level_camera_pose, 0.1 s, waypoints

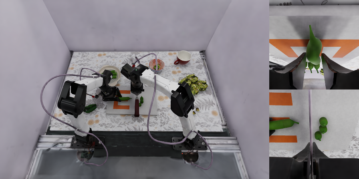R 2 819 484, 2 95 31, 100 -1 -2, 2. L -121 902 489, 28 96 -4, 5 2 100, 31. Camera 934, -1 85 53, 100 2 0
R501705371502595531600499498002 L470726372528596496505502600031

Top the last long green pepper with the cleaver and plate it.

R500705371502595531600499497000 L465726373529596496505502600032
